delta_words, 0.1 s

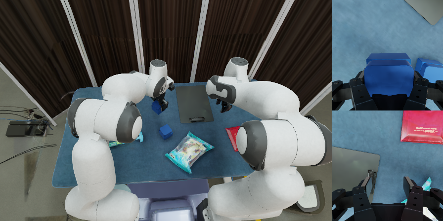R 313 889 631, 0 100 0, 27 0 -96, 50. L -34 961 683, -1 100 -4, 68 -2 -73, 59. Camera 1098, 1 83 56, 100 -1 0

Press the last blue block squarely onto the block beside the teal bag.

R right 0 tipaway 0 open 1 L right 18 down 3 near 47 tipnear 4 cw 4 close 40
